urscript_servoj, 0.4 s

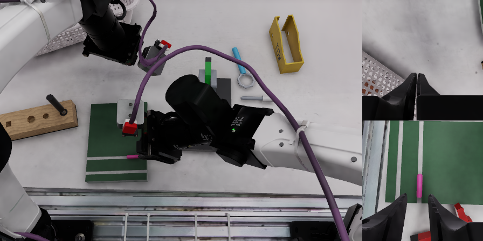R joints 58 96 52 8 -30 -19, 167 101 86, -5 85 -52, 100 5 -1, 25. L joints -22 108 92 -66 4 87, 369 175 112, 10 -12 -99, -93 34 -14, 5. Camera -3 17 690, 36 1 -93, 1 -100 -1
servoj([1.0072, 1.6834, 0.9119, 0.1432, -0.5254, -0.3243]) # right
rq_move(179) # right
servoj([-0.3913, 1.8883, 1.6139, -1.1521, 0.0716, 1.5262]) # left
rq_move(241) # left

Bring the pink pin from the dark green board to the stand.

servoj([1.0227, 1.6825, 0.8842, 0.1694, -0.4804, -0.3264]) # right
rq_move(182) # right
servoj([-0.3938, 1.8856, 1.6104, -1.1492, 0.0728, 1.5208]) # left
rq_move(244) # left
